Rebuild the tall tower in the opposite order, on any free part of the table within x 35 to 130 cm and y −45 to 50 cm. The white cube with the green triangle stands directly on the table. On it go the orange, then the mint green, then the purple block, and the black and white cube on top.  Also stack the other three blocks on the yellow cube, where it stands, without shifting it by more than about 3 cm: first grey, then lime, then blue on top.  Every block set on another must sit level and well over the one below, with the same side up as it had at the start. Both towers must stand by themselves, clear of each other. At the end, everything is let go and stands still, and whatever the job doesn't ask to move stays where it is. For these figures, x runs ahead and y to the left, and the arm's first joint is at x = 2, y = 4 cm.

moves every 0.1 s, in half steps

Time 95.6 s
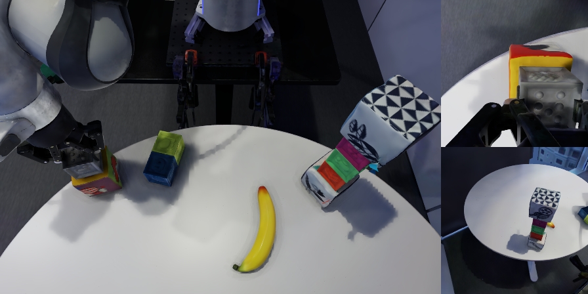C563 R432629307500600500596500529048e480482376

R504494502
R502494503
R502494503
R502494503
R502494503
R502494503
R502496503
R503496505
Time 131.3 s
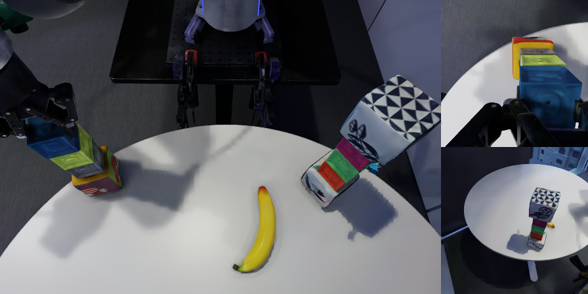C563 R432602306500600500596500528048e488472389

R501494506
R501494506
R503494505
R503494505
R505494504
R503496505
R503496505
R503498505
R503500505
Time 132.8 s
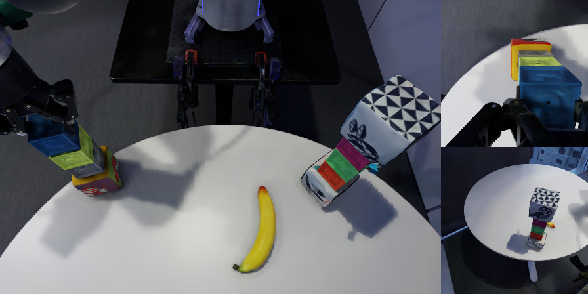C563 R433602307501600501596499528048e488472390

hold
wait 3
R499502498498500501540
R499502498498500501540
R499502498498500501540
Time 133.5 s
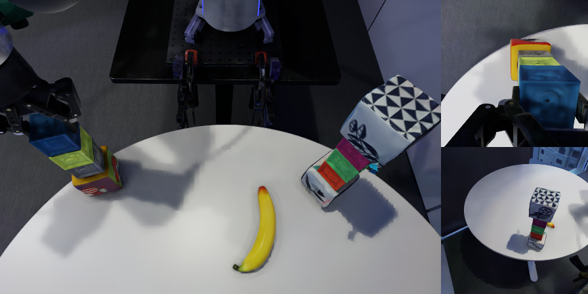C563 R433602307501600501596499528064e489472390

R498500497498500501531
R498502497498500501518
R499502498
hold
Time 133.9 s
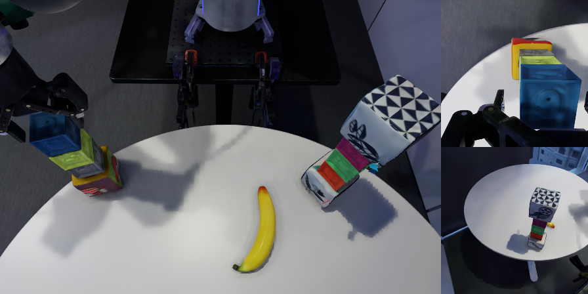C563 R432602307500600500596500528088e489472390

hold
hold
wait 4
R500462500
R500424500
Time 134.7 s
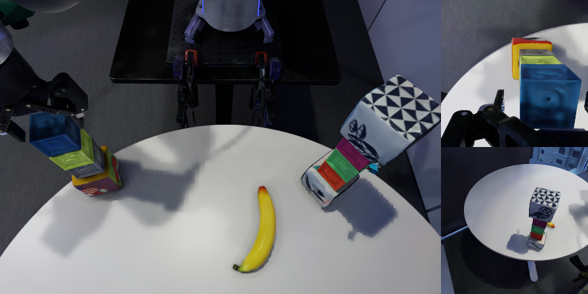C563 R432601307500600499596500528088e489471391

R500390500
R502366503
R502396503
R502436503
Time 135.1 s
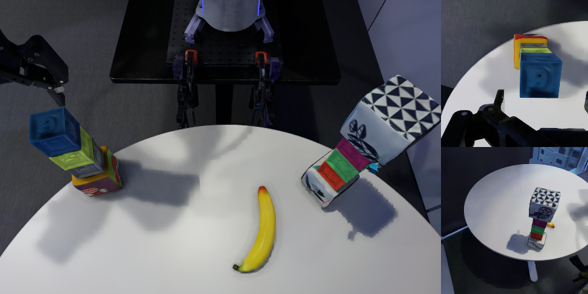C563 R432584307499600498596502528088e494468398

R501478502
R500502500505500497500
R498508497
R496506493
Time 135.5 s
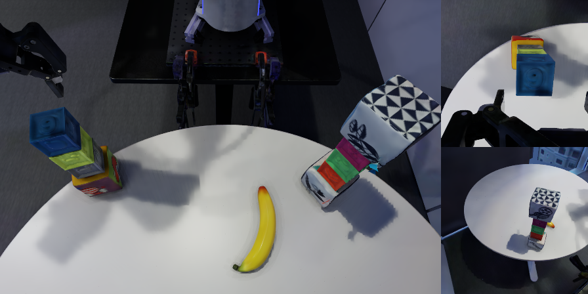C563 R433583308500600499596500528088e495468400

R495504492
R495504492
R496502493
R498500497
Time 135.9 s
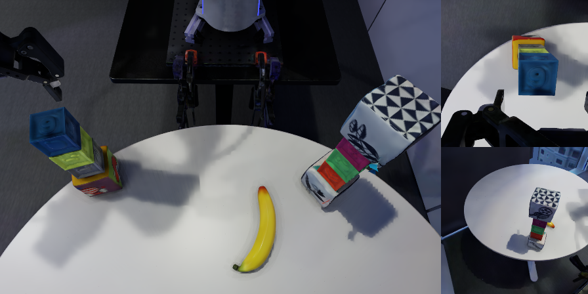C563 R432583307500600500596500528088e494468398

hold
hold
hold
hold
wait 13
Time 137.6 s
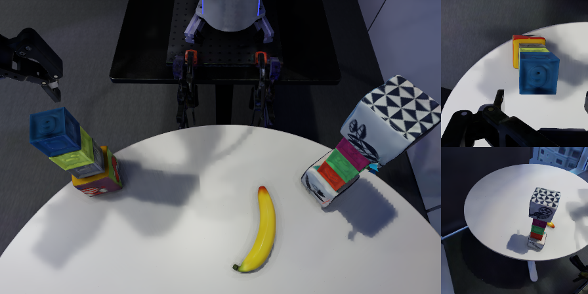C563 R432583307500600500596500528088e494468398

hold
hold
hold
hold
hold
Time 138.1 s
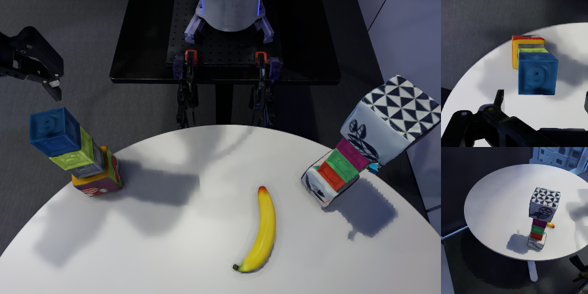C563 R433583307500600500596500528088e494468398

hold
hold
hold
hold
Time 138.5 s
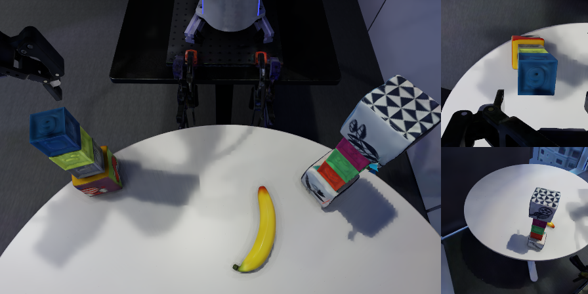C563 R433583307500600500596500528088e494468398

done
